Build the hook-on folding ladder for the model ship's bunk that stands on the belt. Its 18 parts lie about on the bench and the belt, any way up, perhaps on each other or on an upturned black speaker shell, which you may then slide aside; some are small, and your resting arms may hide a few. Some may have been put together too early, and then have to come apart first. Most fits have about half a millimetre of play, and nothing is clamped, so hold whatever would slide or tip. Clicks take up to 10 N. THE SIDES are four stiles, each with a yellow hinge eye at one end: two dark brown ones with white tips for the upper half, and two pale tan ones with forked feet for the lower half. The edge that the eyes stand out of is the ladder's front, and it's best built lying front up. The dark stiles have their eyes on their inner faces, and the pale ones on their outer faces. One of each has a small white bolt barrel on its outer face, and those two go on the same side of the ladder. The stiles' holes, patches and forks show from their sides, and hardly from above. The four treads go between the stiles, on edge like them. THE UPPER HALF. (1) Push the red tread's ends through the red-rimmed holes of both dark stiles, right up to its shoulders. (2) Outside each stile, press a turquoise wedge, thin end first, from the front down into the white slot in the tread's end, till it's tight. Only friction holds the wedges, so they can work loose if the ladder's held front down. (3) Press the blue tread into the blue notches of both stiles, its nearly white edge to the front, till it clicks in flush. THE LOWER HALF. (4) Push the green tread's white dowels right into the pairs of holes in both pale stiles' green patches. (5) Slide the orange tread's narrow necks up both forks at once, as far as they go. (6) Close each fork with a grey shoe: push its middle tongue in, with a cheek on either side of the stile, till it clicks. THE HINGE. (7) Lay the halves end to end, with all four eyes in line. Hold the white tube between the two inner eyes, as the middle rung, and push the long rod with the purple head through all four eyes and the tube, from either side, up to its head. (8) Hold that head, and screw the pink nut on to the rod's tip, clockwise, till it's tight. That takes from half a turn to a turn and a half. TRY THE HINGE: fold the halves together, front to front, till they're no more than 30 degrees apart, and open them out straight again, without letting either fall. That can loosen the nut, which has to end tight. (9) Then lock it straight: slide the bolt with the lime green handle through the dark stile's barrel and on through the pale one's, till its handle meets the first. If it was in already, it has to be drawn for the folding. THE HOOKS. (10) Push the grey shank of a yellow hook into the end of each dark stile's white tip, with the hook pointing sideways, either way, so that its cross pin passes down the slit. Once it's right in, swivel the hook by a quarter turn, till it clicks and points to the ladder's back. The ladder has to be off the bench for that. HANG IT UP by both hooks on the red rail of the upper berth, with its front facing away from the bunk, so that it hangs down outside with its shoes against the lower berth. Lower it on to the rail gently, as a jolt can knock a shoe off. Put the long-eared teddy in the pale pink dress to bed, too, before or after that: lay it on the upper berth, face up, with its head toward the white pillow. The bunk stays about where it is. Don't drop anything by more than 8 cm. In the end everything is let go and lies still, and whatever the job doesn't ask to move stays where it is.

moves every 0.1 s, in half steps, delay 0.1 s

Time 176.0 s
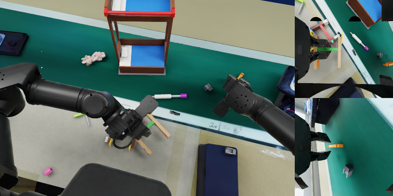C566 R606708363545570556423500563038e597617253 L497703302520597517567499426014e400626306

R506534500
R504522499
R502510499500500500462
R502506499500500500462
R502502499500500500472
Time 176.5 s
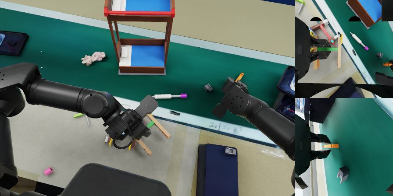C566 R607714363545570556423500563014e595620254 L497703302520597517567499426014e400626306

R502502499500500500487
R502502499500500500487
R502502499500500500487
R501490498
R499478498
R502448499
R502424499500498500490
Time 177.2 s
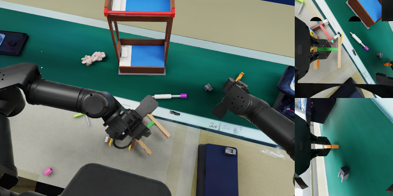C566 R607710362545570555422501563014e597617252 L497703302520597517567499426014e400626306

R486406487496486501490
R472404472492474500490
R454410452489458497490
R437420436486446495490
R431444425484436494490
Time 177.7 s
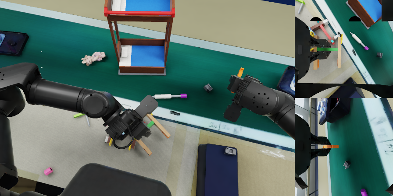C566 R596690352529575559407507536014e605606242 L497703302520597517567499426014e400626306

R429458426485432491490
R429478421487430489490e519488447
R428488422489426489490e517496454
R428494422489426490490
R428494422489426490490
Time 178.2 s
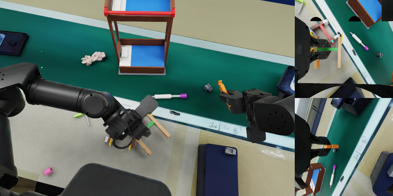C566 R576686332495582557406516469014e610600229 L497703302520597517567499426014e400626306

R431492425489426490490
R432496425491426490490
R432496425492426492490
R430498423490426494490
R431498425491424498490
